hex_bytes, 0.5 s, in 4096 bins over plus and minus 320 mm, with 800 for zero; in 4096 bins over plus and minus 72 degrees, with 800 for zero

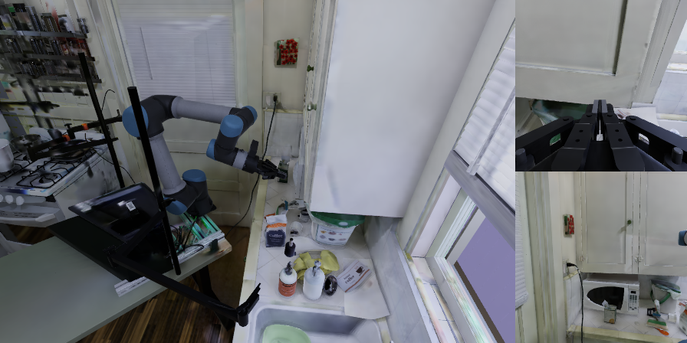R 94 636 870, 93 35 -11, -8 -9 -99, 1. Camera 1055, 0 58 81, 100 0 0

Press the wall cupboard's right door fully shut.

80E81B9468057EC805FDB
